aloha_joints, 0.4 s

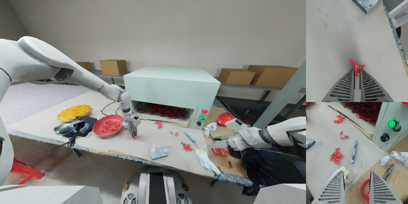R joints -113 -49 48 -138 23 -66 55, 226 -359 98, 46 33 -82, 58 -82 0, 72. L joints -44 30 150 -92 -38 -1 -45, 341 172 18, -7 -12 -99, -85 53 0, 14. Base. Camera -119 25 594, 87 0 -50, 0 -100 0
[-0.768, 0.532, 2.618, -1.598, -0.657, -0.024, -0.789, 0.11, -1.970, -0.861, 0.839, -2.410, 0.393, -1.154, 0.965, 0.60, 0.000, 0.000, 0.000]

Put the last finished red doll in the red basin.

[-0.818, 0.546, 2.621, -1.626, -0.667, -0.025, -0.821, 0.06, -1.970, -0.861, 0.839, -2.410, 0.393, -1.154, 0.965, 0.60, 0.000, 0.000, 0.000]
